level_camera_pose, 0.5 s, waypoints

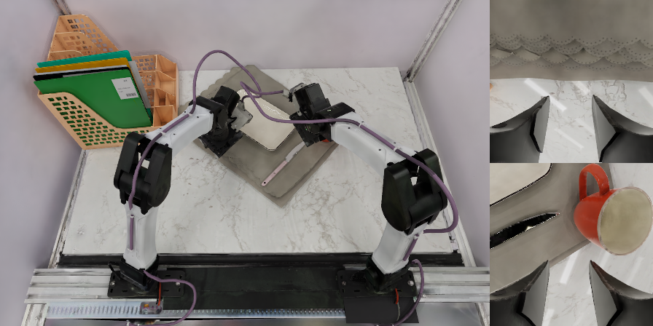R 193 831 568, 6 80 59, 85 -35 38, 45. L -117 892 554, 2 96 27, 70 18 -70, 46. Camera 950, -2 87 49, 100 2 0
R548708392506580559585465538045 L471723388502596527570518430046

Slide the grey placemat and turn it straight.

R552707389523580555597477493046 L476718389510597521529517406047
